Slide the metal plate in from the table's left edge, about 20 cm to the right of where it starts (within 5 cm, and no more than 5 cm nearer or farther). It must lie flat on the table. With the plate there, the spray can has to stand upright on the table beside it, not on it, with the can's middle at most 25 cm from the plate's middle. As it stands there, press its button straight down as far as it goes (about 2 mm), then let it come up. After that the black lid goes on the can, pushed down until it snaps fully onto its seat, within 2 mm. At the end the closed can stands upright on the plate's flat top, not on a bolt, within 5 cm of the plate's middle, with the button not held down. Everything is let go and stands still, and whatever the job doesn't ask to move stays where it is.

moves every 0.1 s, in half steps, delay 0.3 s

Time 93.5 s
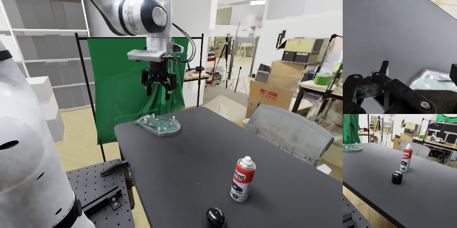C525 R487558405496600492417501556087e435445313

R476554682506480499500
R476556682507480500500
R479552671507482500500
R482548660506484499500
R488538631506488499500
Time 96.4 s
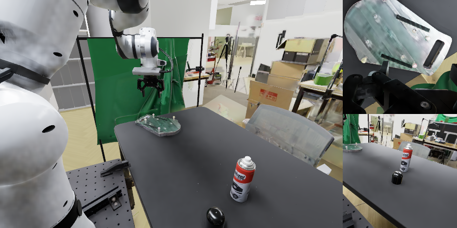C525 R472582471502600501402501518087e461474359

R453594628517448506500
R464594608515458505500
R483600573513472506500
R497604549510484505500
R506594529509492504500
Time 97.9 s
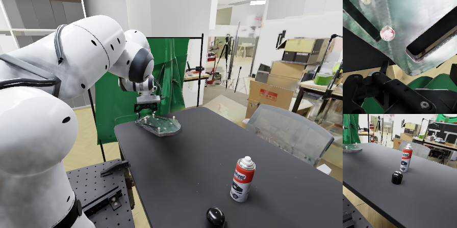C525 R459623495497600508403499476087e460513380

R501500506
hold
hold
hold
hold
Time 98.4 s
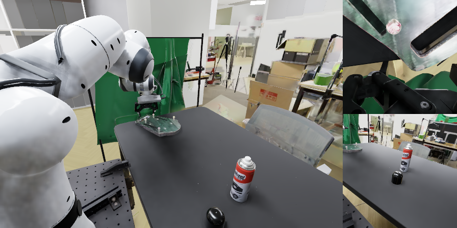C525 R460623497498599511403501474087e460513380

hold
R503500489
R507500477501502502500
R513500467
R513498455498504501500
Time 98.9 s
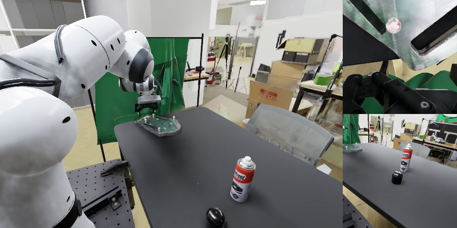C525 R460623497497599511403500474087e460513380

R513492448
R513484443497504499500
R514482433496508498500
R515482424496512498500
R521484410493516497500
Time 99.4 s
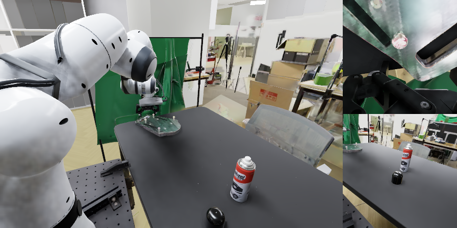C525 R462625495496599513403500475087e462511378

R530484398493518497500
R536484392492520495500
R539486386491522496500
R535486383491522496500
R531486384491522496500
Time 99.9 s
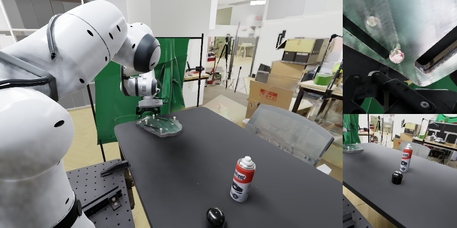C525 R464625488496599515402499480087e466504375

R528486383492520498500
R526486384492520498500
R524486385492516498500
R524486385492512498500
R523486386492508498500
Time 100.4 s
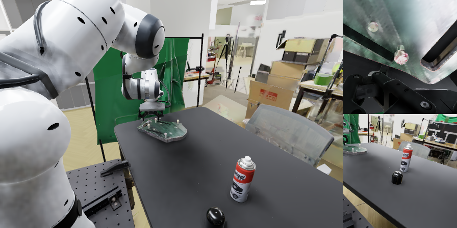C525 R470625476498599515400499490087e469494370

R523486386492506498500
R524488388493506497500
R522488389493504497500
R522488389493502497500
R522488389492500495500
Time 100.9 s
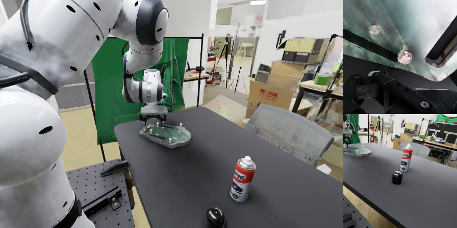C525 R475624464498599515400498495087e471487365

R521488394492500495500
R521488399492498495500
R513488417493498497500
R506488436493498497500
R501490451493498497500
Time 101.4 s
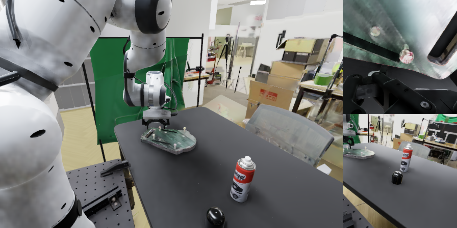C525 R479624452498599515400498498087e473482360

R497490460493496497500
R496490463495496496500
R497490464495496496500
R497490467495498496500
R499492475
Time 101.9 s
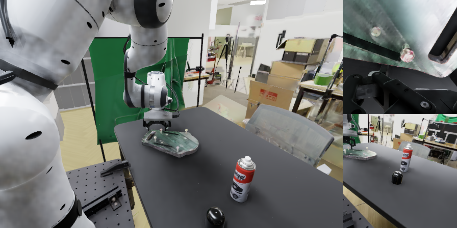C525 R481624447498599514400499498087e473479358

R500494484
R500496493
hold
hold
hold
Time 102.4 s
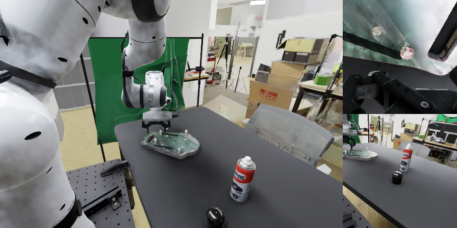C525 R481623443499599512400500495087e473477356

hold
hold
R499476503
R499448505
R499404505497500502500
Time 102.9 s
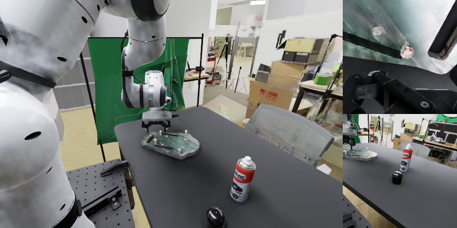C525 R481622443500599512400500496087e472476356

R498364508
R512350488497498502500
R522354466
R545384427499494503500
R562414397499494503500
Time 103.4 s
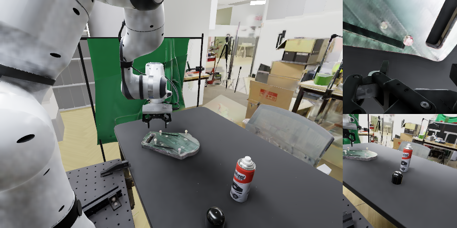C525 R482611443501600510400501499087e471470350

R576436378498494504500
R582446372499492503500
R582446376499492503500
R581444379501492502500
R582442383501492502500
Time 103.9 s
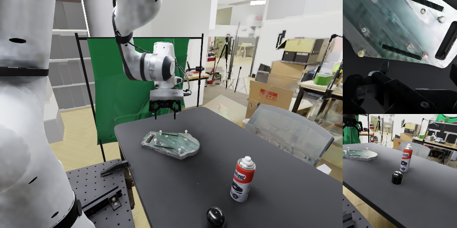C525 R493594429501600507400501500087e466458336

R581440386503492501500
R582440388503490501500
R588440389503490501500
R590442390503490501500
R594446392503492501500
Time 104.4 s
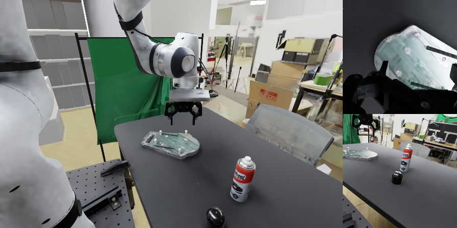C525 R514586399500600503400500501087e458450322

R597452393504492500500
R598458395504490500500
R601466395504490500500
R603470396503490501500
R602476406503490501500
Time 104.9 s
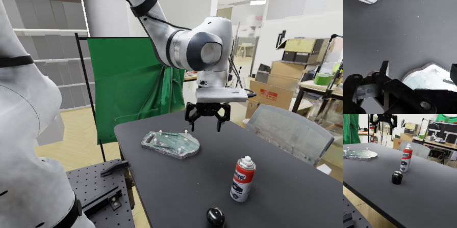C525 R532578372500600500400500501087e451447315

R601480416503490501500
R587488443503488501500
R574496465504488500500
R555500495505488501500
R541502515505488501500
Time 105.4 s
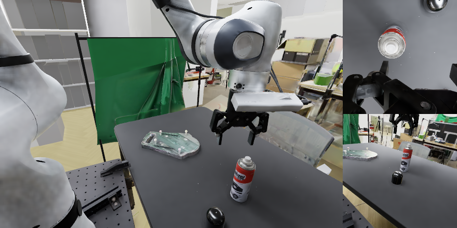C525 R547573347500600498400500502087e452447311

R533502524505488501500
R530500526504488500500
R528500527504490500500
R528500527504490500500
R524500525504492500500
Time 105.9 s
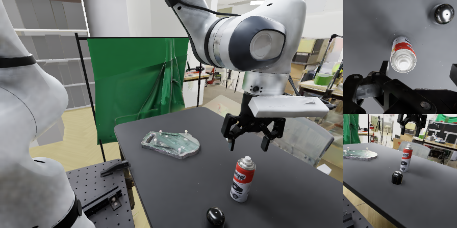C525 R552573341500600498400500501087e455447310

R517502520503494501500
R508502514
R502500508
hold
R496496500
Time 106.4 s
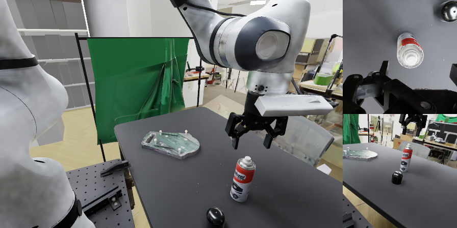C525 R555573344500600500400500497087e458448310

R495496499
R495498499
R496498498
R496498498
R496498498
R496498498
R496498498
R496498498
R496498498
R495498499
R495498499
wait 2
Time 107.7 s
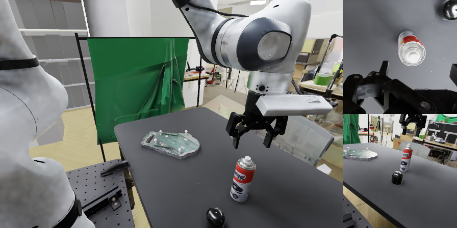C525 R556573345500600500400500496087e459448310

hold
hold
hold
hold
R503524501
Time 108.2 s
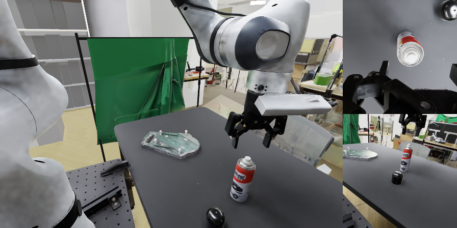C525 R555573344500600500400500496087e459448310

R505548501
R508574502
R516594504
R521604504
R525606503
R524592502
R523578503
R521552504
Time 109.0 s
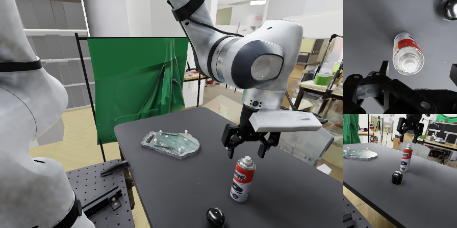C525 R553584344498600500400498497087e464450310

R522532506
R522518506
R524510504
R523510503
R523510503
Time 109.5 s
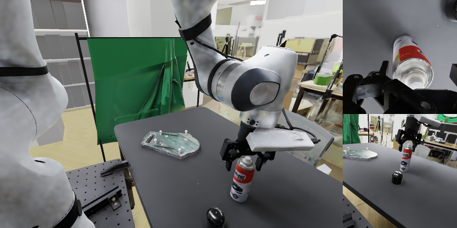C525 R554594344497600501400497497087e472453310

R518510503
R514510503
R508508502
R503504501
hold
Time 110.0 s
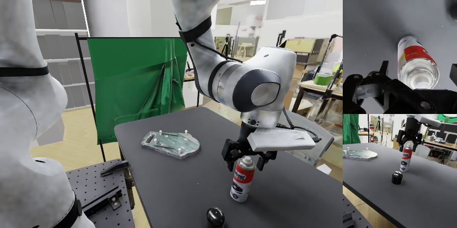C525 R556595345500600500400500497087e473454311

hold
hold
hold
hold
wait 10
R497500499
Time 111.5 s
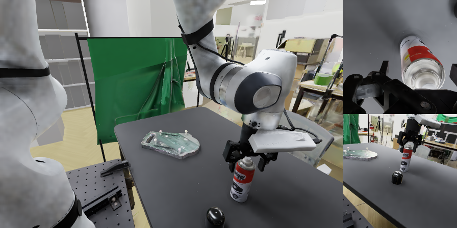C525 R557596345500600500400500497087e474455311

R497502499
R497502499
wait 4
R500500500500500500460
R500500500500500500460
R500500500500500500460
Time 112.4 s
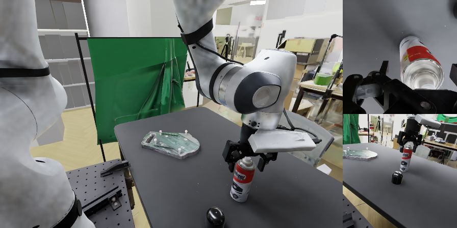C525 R556596345500600500400500497087e474455311

R500500500500500500460
R500500500500500500460
R500500500500500500460
R500500500500500500460
R500500500500500500460
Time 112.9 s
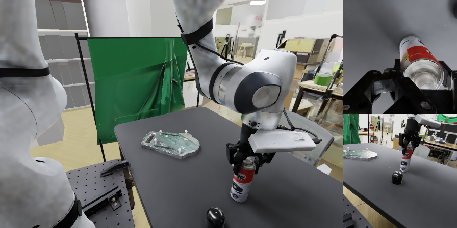C525 R556596345500600500400500497054e474455311

R500500500500500500460
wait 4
R497478502
R496454505
R479442520
R461436535
R429450564
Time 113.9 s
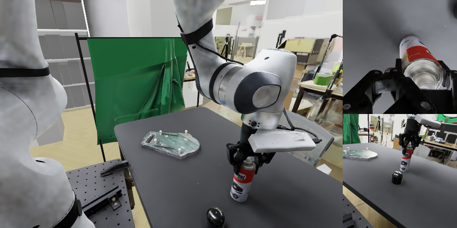C525 R556596345500600500400500497053e474455311

R405466583
R385480597
R377488602
R387490596
R399488588
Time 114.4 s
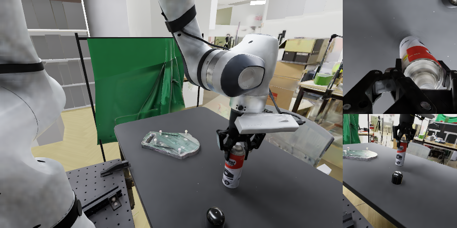C525 R548588354501600499400501496053e465451313

R426496568
R446504551
R474524530
R491540520
R503544512
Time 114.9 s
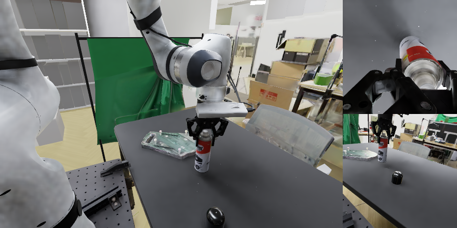C525 R529588370499600498400499495053e457449316

R507544512
R512532512
R514520512
R516510511
R516504511
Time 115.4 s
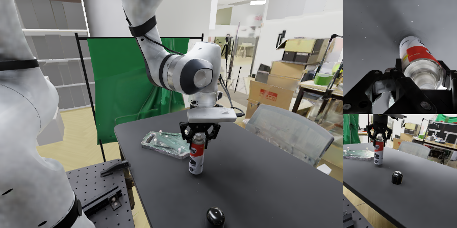C525 R524594373500600498400499496053e458449317

R516502511
R516502511
R515502510
R511504507
R507504508
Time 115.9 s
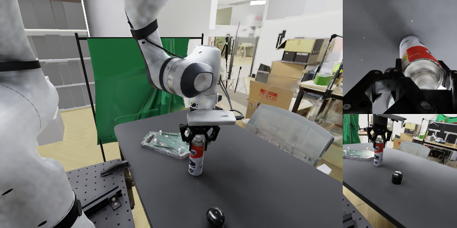C525 R524595373500600499400500497053e460450318

R503502505
hold
hold
hold
hold
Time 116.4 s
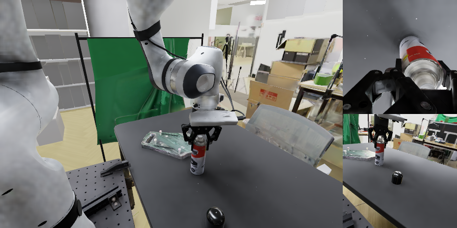C525 R526596374500600500400500497053e462450318

hold
hold
hold
R498498497
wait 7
R498498497500500500518
R498498497500500500518
R498498497500500500518
R498500497500500500512
R496502498
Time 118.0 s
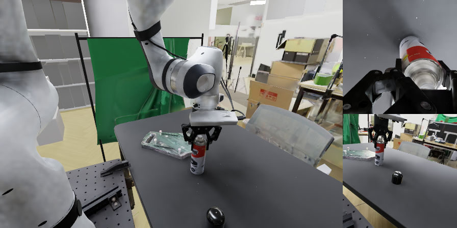C525 R526596374500600500400500497056e462451318

R496504498
R497504499
hold
hold
hold
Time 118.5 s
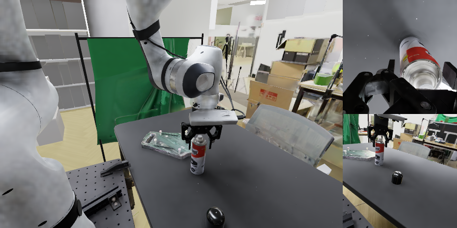C525 R526595374500600500400500497071e461450318

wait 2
R501480502
R501460502
R501428502
R498402501
R497396502
R494402501
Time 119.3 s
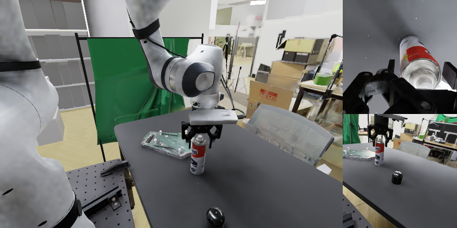C525 R526593374500600501400500498071e459450318

R492426502498494501460
R493446504499494503460
R493470504498496504460
R493486504499496505460
R494494506499496505460
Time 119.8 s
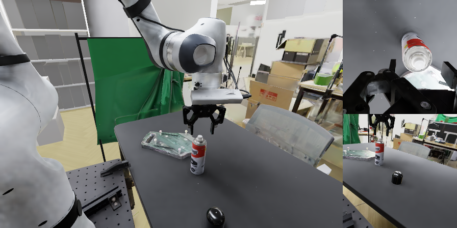C525 R527578374502600501400502499063e448446315

R496496505500496504460
R497496507500496504469
R497496507500496504479
R499496505499496503488
R500498504
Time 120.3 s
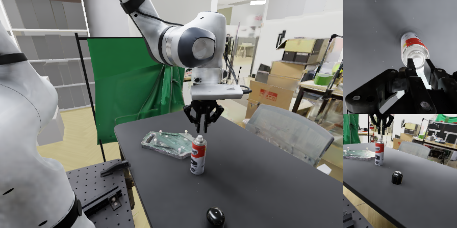C525 R526576374501600500400501498016e445446314

hold
hold
R503502498
R503502498
hold
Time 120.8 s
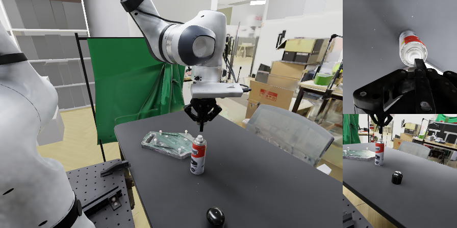C525 R525575375500600500400500496000e445446314

hold
hold
hold
R501516502
R504528502
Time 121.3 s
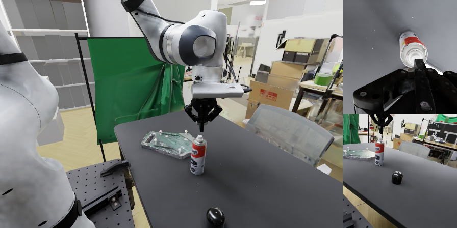C525 R526575374500600500400500496000e446446314

R505534504
R508536505
R512534504
R512530504
R509530499
R502532496
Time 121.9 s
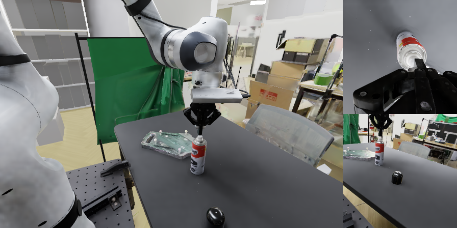C525 R525579374497600500400497496000e449447315

R496538493
R490548487498502497500
R488546488
R488546488
R488546488
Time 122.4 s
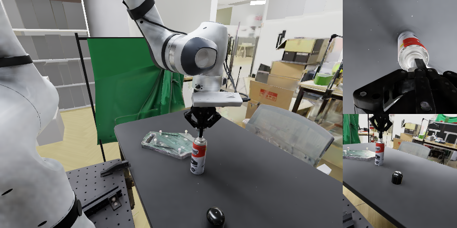C525 R525581375498600500400498496000e451447316

R488546488
R488546488
R488546488
R488546488
R488546488
R493524492
R497502495
R500488496500502496500
R501474497
R499458491498502497540
R496446486499502498540
R499454463499502498540
R503470442500502496540
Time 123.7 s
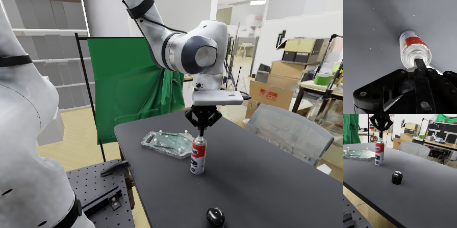C525 R526580375499600501400499495000e450447316

R505494404500502496540
R504516374499502498540
R503530349501500497540
R506536338501500495540
R506538335502500492531
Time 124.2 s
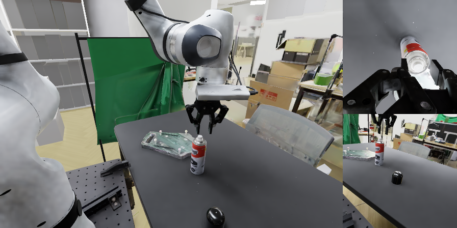C525 R528575368498600500400498496042e446446313

R505538336502500492523
R504552351501500490514
R505564364499500491505
R502584398499498491500
R502602429499498494500
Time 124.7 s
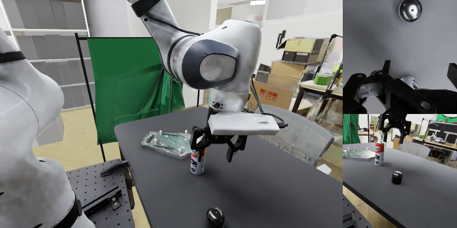C525 R530582342496600500400496497082e444445310

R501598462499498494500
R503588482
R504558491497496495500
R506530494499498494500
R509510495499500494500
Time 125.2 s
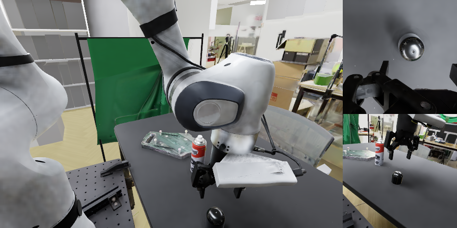C525 R530596323498600501400498498087e453447307

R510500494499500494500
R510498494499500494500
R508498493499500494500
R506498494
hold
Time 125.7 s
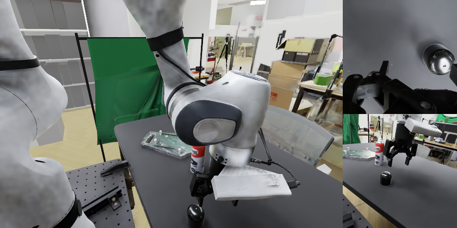C525 R529603323497600501400497496087e461449307

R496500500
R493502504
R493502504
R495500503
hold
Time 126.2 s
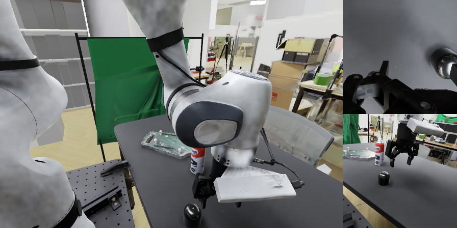C525 R531603321500600500400500496087e461449307

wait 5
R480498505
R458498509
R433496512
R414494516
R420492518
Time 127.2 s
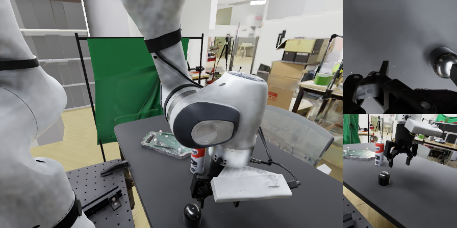C525 R530603322500600500400500496087e461449307

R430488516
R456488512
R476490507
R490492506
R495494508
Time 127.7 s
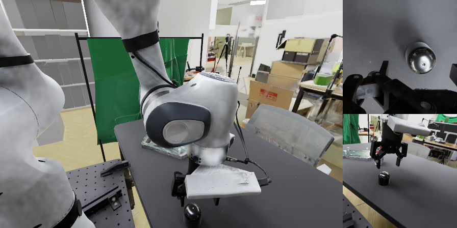C525 R517604324499600499400499495087e454447308

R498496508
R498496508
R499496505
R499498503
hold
